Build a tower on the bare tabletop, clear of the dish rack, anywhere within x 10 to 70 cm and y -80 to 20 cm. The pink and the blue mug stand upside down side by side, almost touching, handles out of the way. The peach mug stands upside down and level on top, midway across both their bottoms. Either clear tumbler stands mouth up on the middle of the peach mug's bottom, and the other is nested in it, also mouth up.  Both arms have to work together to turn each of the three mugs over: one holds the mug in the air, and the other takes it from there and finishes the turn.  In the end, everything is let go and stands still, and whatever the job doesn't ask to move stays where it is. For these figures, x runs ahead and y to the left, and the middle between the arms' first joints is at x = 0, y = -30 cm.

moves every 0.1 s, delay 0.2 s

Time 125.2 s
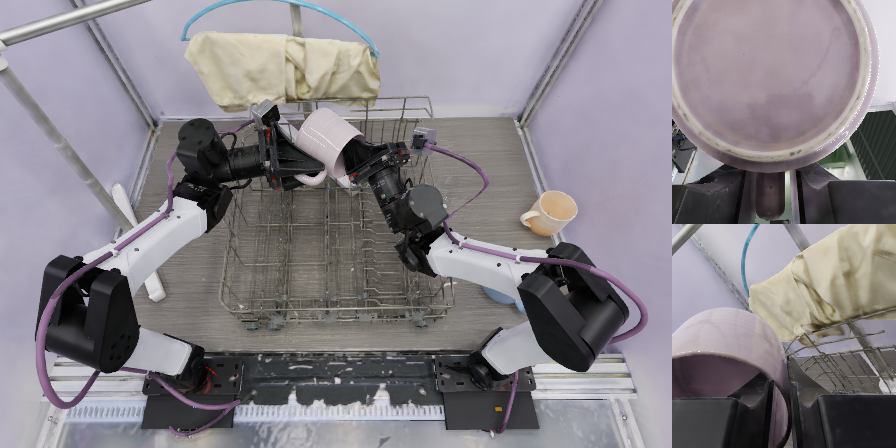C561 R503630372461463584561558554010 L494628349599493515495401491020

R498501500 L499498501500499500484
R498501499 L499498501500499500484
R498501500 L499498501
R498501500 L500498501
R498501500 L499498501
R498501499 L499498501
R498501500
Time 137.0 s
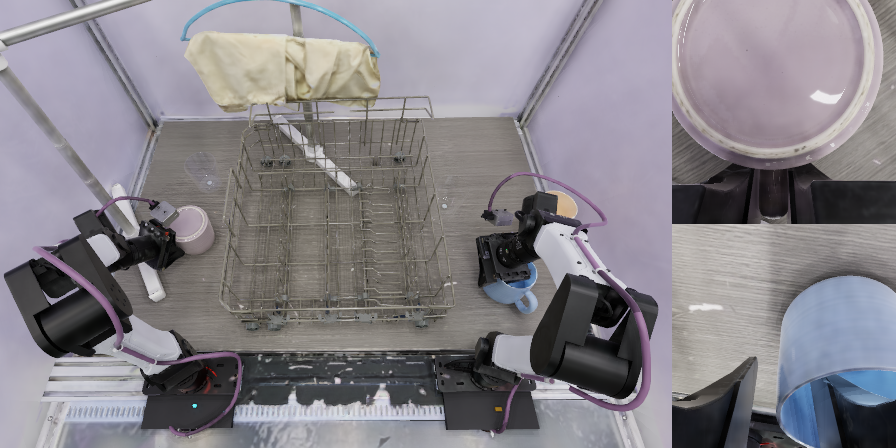C561 R585707327486597518598512514044 L401711350543566561582499443016

R500500500500500500460 L500501499499500499539
R500500500500500500469 L500501499498500499535
R500500500500500500492 L499503498
R500500500500500500492 L498503498497499501500
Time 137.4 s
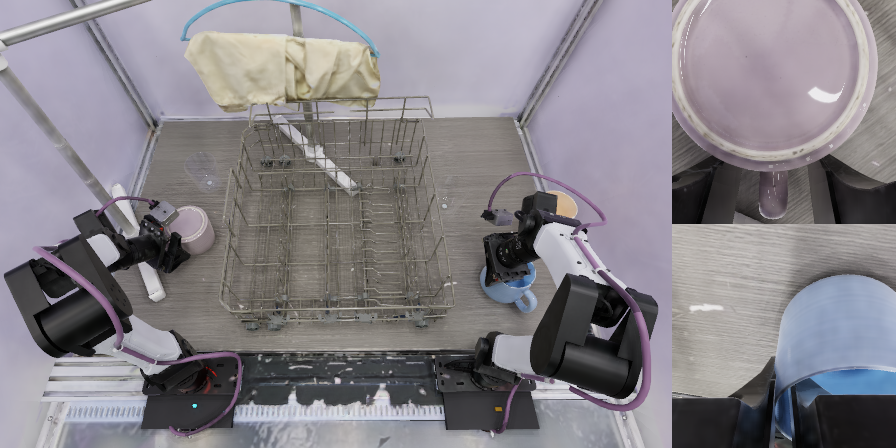C561 R585707327486597518598512513009 L401710351545565562581499442054

R500500500500500500492 L497502498497499501500
L497501498498498501500
R500492500505500498492 L494494494498498501500
R501485501510500497492 L491486490
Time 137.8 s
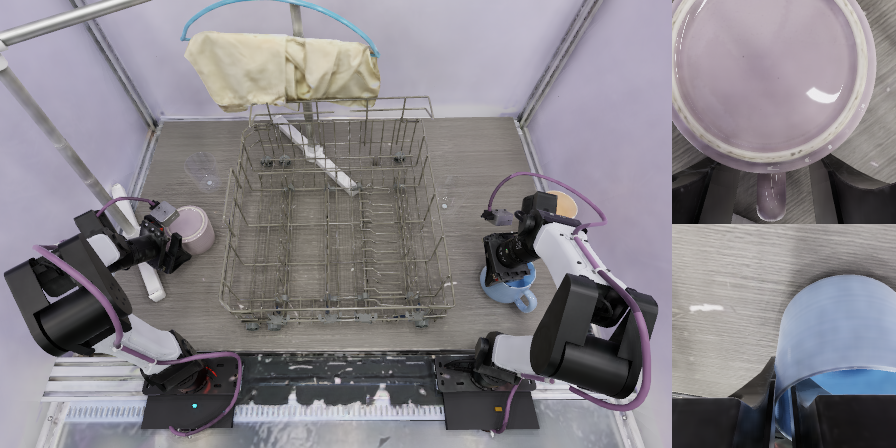C561 R585707327486597518598512513009 L402711351545565561581498442054

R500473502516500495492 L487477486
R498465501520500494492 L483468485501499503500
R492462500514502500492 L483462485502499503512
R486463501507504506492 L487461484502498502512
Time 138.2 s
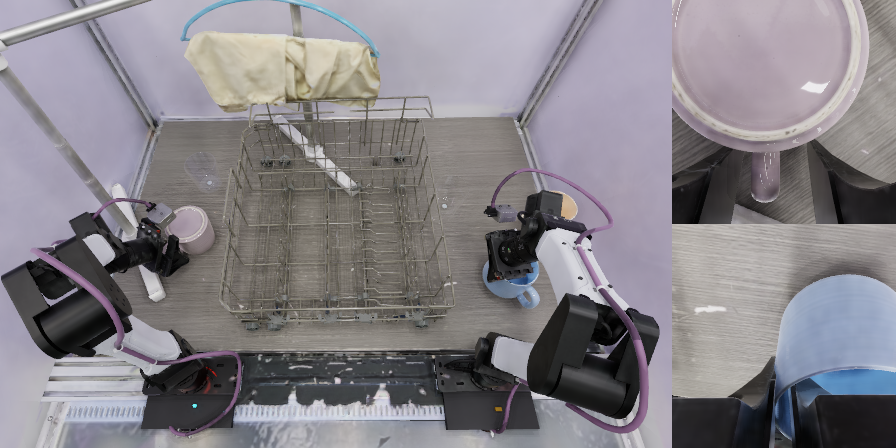C561 R586700329490595531599506514009 L399708347545567560582495444054

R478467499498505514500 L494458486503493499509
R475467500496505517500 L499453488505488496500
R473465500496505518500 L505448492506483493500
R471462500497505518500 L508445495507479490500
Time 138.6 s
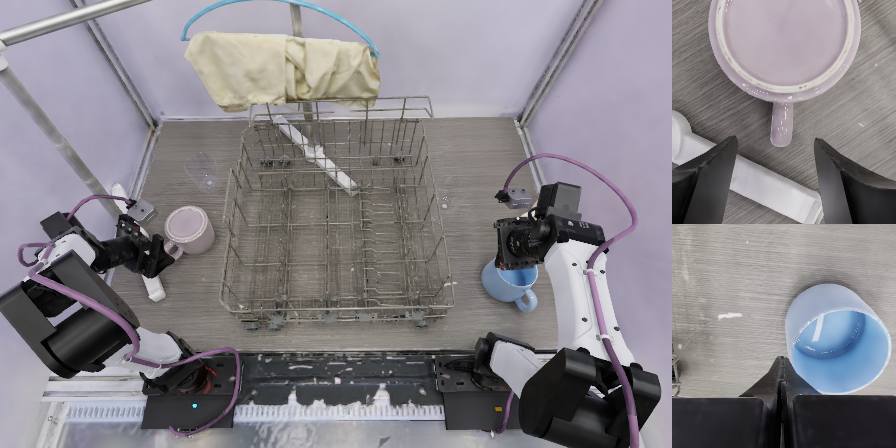C561 R584687332488591540599508511000 L395698343540567563585499448066

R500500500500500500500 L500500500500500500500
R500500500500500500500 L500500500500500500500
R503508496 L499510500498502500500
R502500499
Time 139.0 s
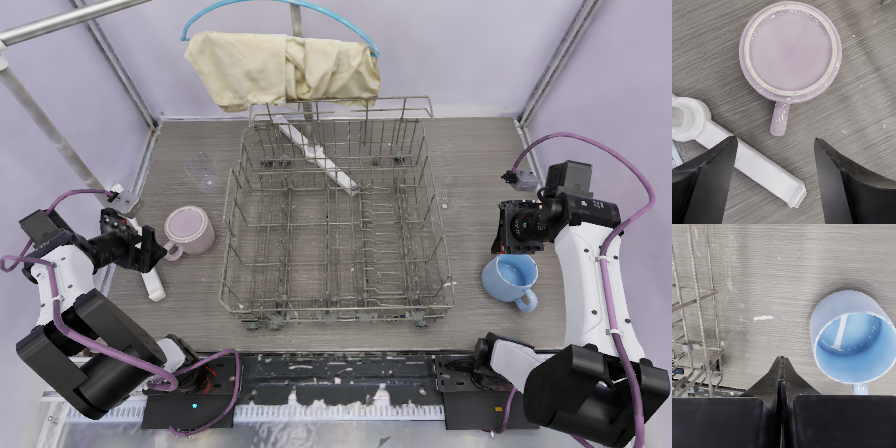C561 R580679335482589542598516508000 L396688343534563570590501456066

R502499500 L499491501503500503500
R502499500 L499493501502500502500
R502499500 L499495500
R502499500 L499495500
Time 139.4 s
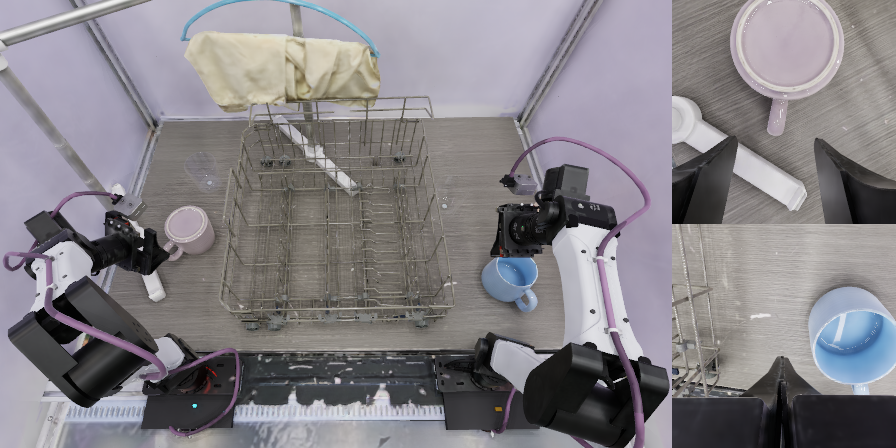C561 R580680334483590541599515508000 L396691342536564568589498455066

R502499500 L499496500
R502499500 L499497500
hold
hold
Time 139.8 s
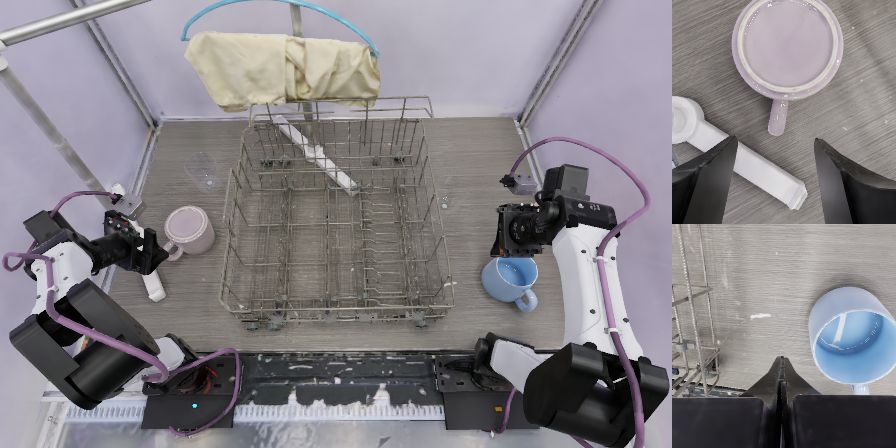C561 R580680334483590541599515508000 L396690342535564569589499455066

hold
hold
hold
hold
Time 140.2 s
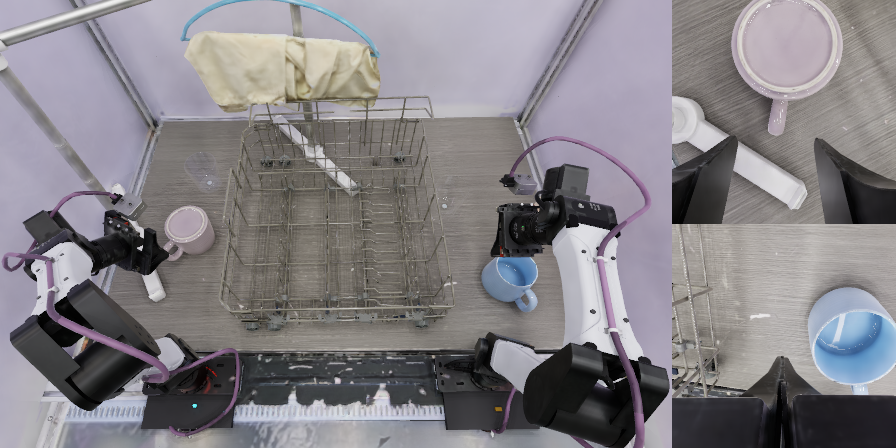C561 R580680334483590541599515509000 L396690342535564569589499455066

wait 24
R503502497502499497540
R507504495503499494540
R510507492505498491536
R511513490505498490507
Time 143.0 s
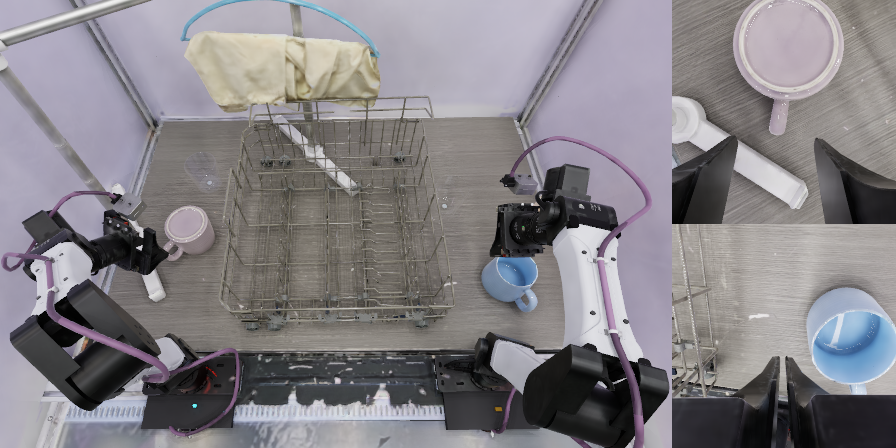C561 R581680334484589542599514509023 L396690342535564569589500455066

R511517491504498491500
R509517495503498492500
R508516499503498494500
R506517501502498495500
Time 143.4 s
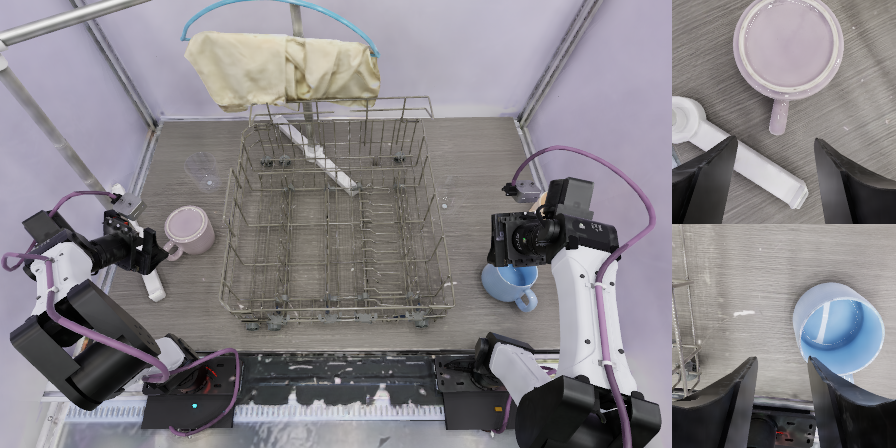C561 R584681330492588548599504510044 L396690342535564569589500455066

R506517501502498495500
R506517501502498495500
R505514501502498496500
R503512502501498497500
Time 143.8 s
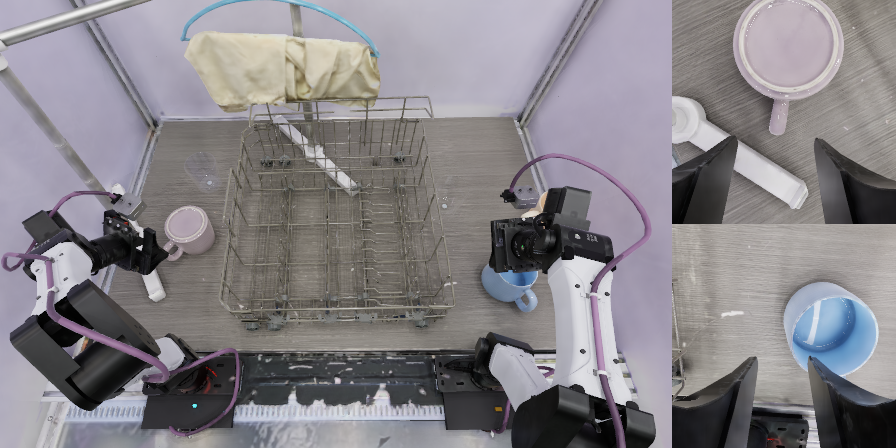C561 R585683330494587549599500512044 L396690342535564569589500455066

R502509502
R502509502
R501510501
R500510501
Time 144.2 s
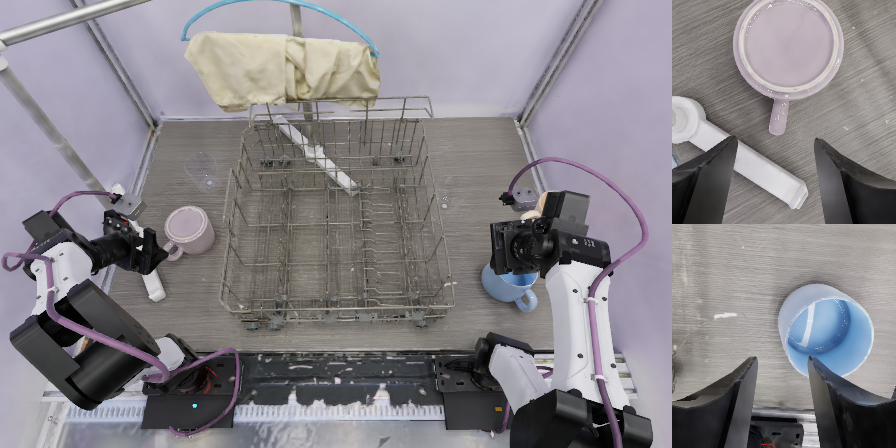C561 R586684330496586550599497513044 L396690342535564569589500455066

R500508500
R500505501
R501502501
hold
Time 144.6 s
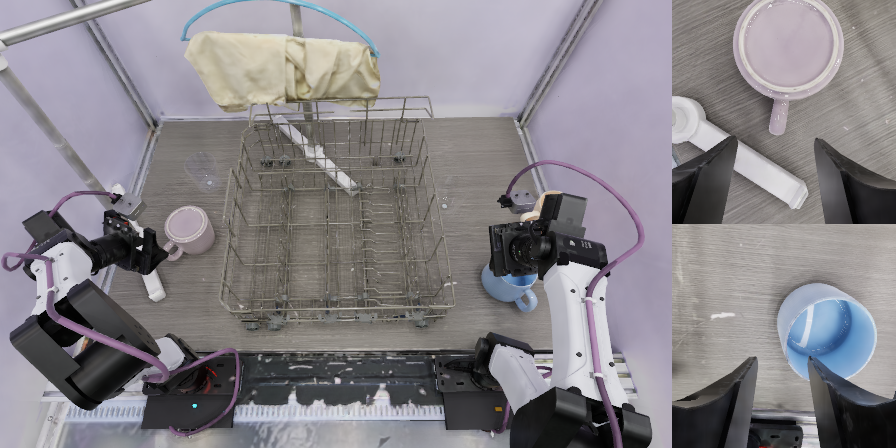C561 R586686330496587550599497513044 L396690342535564569589500455066

hold
hold
hold
R499509499495500502500
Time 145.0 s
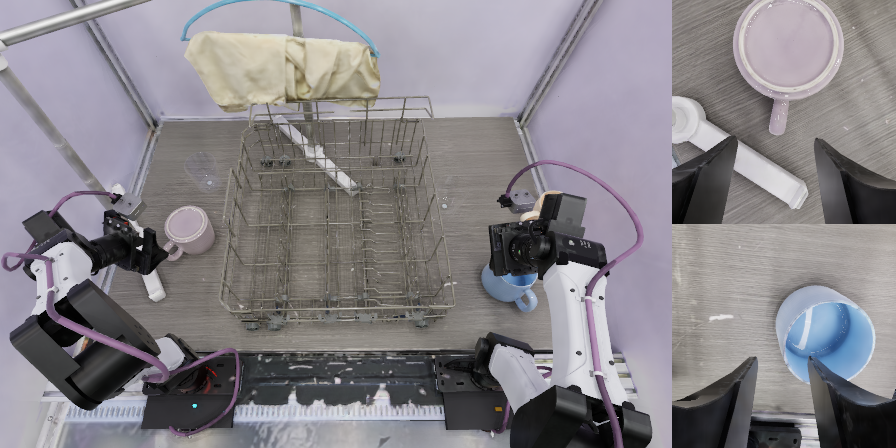C561 R586686330497586550599496513044 L396690342535564569589500455066

R499518499490500504500
R499528499484501506500
R499532499480501507500
R499523499486501505500
R500516501489501504500
R501508503493501503500
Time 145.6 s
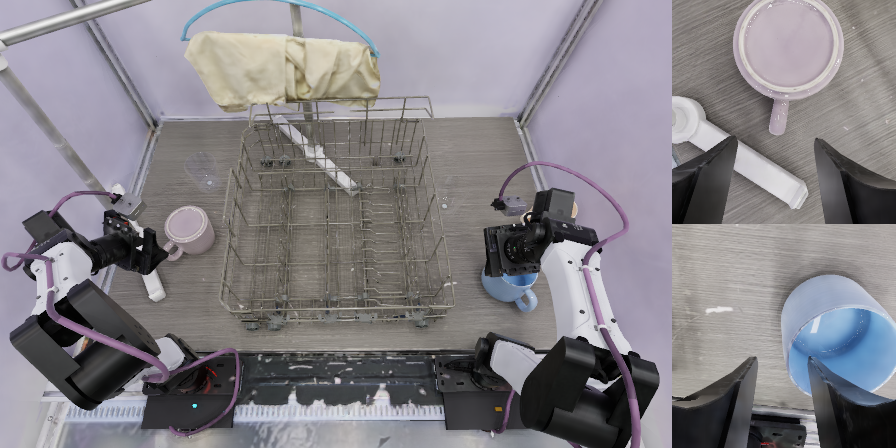C561 R586698329490595530599506513044 L396690342535564569589500455066

R501510503491501503500
R501509503492501503500
R501503506495500502500
R502500506496501502500
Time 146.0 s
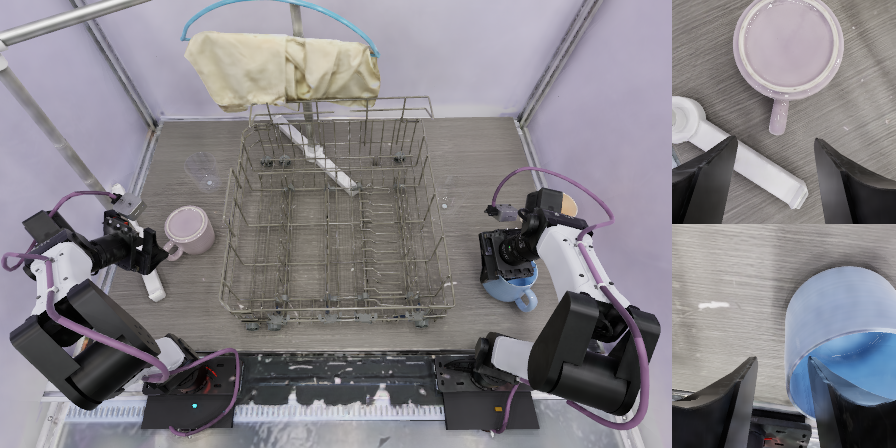C561 R585703328487597521599511512044 L396690342535564569589500455066

R501500506496500502500
R501501505496501502500
R500501504496500502500
R500499504
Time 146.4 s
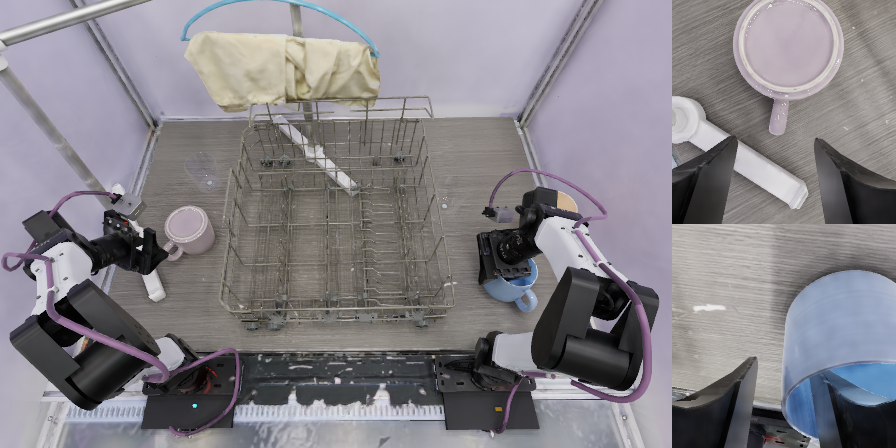C561 R585706328485598514598514511044 L396690342535564569589500455066

R501495505
R501493505
R501492505
R501492505
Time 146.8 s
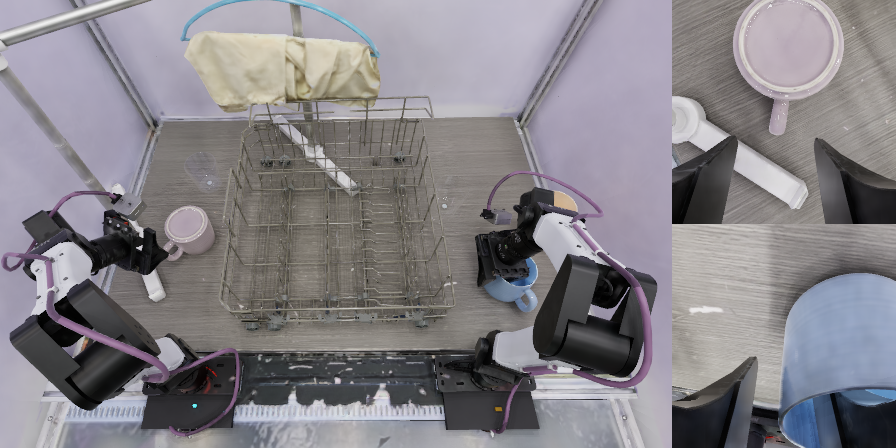C561 R585708327484598511598515511044 L396690342535564569589500455066

R501492505
R500494504
R499496499
R498499496
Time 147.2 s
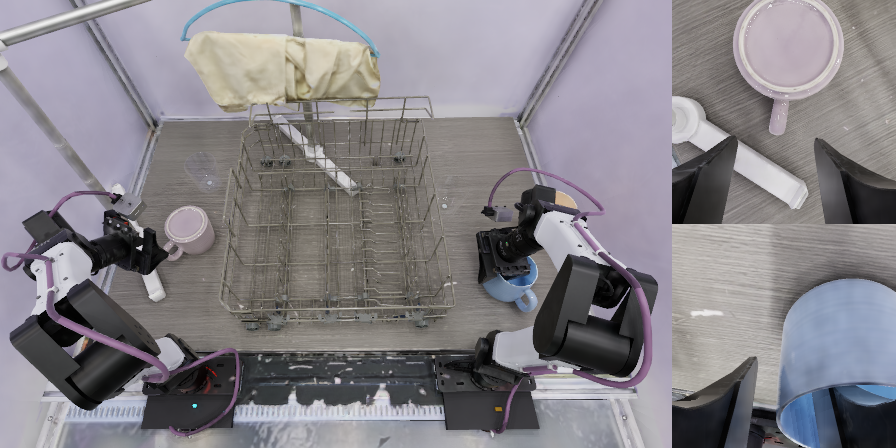C561 R586706329484598513598514511044 L396690342535564569589500455066

R498500496
R498500498
hold
hold
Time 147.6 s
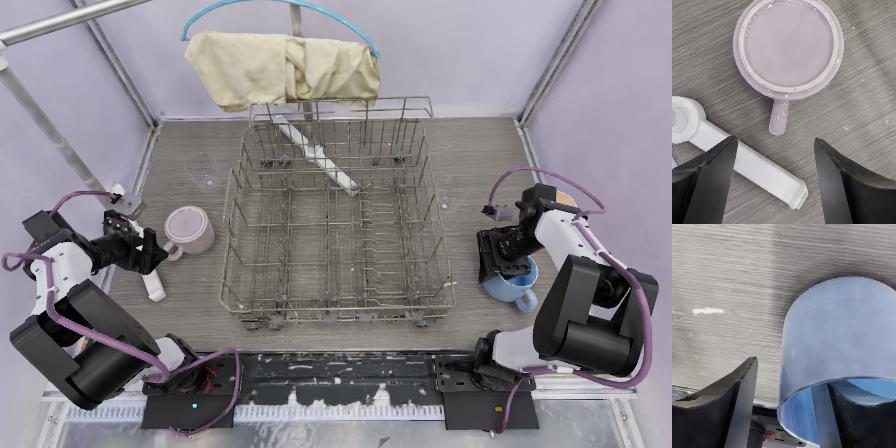C561 R586706328484598512598515511044 L396690342535564569589500455066

hold
R500500501500501500460
R500500501500501500460
R500500501500501500470
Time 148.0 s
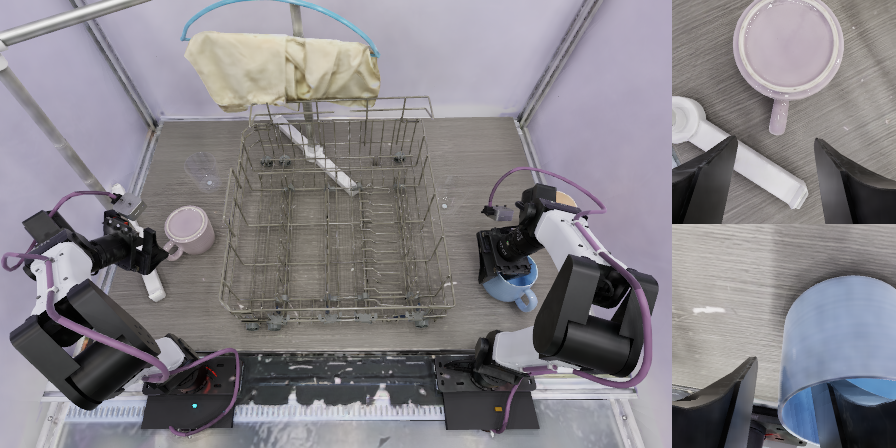C561 R586706328484598512598515511037 L396690342535564569589500455066

R500501500500501500491
R500501499500501500491
R500501499500501500491
R500493500504500498491
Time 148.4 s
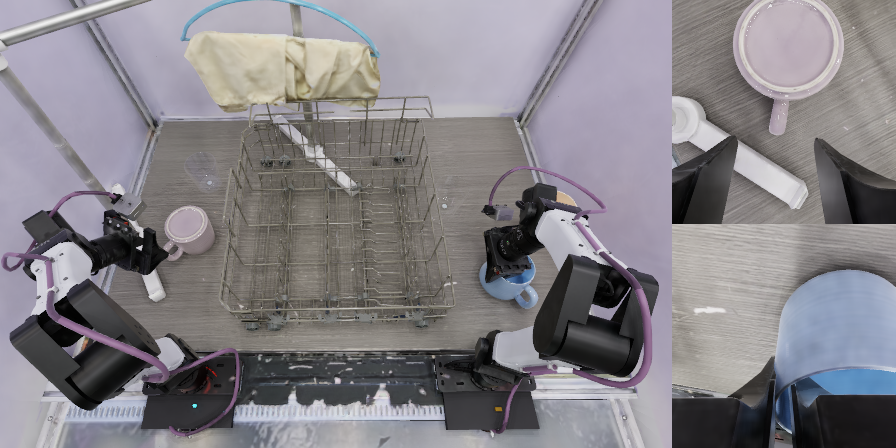C561 R586706329483598512598515511009 L396690342535564569589500455066

R500484501509500496491
R499472502515501496491
R498462501519502495491
R492458502513503500491
R486459503506504505491
R483459506500505510491 L506492501502498497500
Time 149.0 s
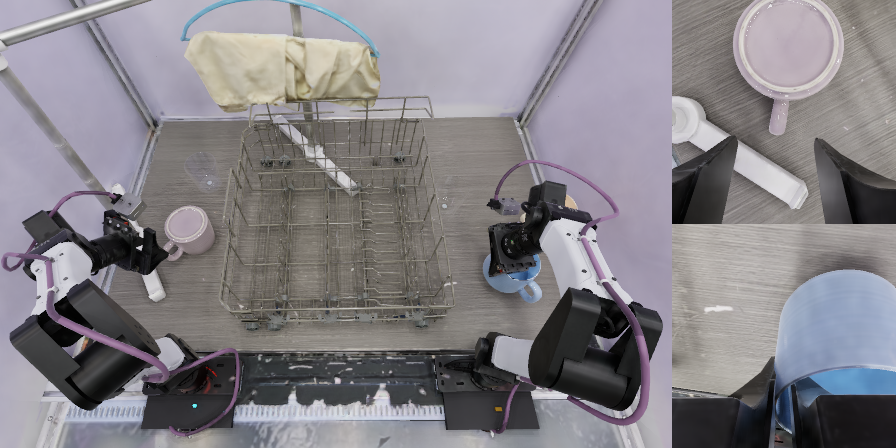C561 R585696330488595528599509512009 L396690342535564569589500455066

R481455511500505512491 L512485502504495493500
R477453512501505513491 L521474503505492488500
R474455510501506515491 L528465505507491484500
R471456508500506516491 L534462506507490481500
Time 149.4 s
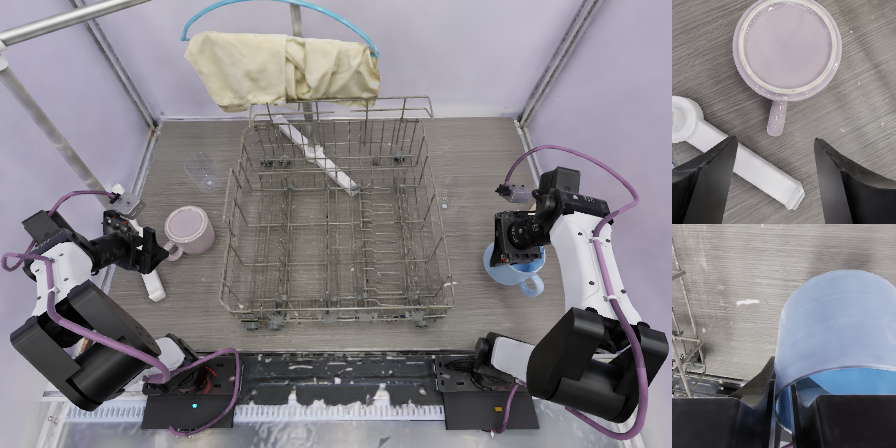C561 R582684333480594528598519506009 L397687343535561571591496459066

R469457508500506517491 L538463507505490477500
R468457509500506517491 L539465506503491475500
R466457510500506517491 L538467505501491473500
R464457511500506518491 L537467504500491473500
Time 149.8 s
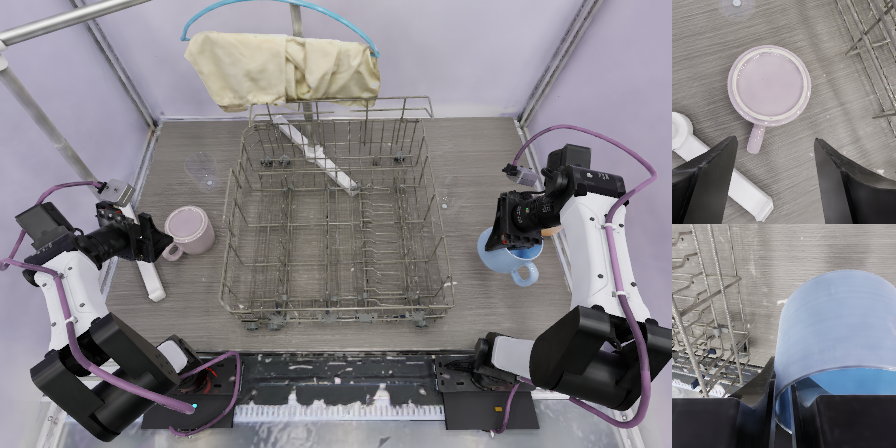C561 R575673336470591529595532499009 L405675345536550579593485467066

R462458511500506519491 L536465505499491473500
R461459511501506520491 L537463504499491474500
R460459511501506520491 L536462504499491474500
R458459512501505521491 L536461503499492474500
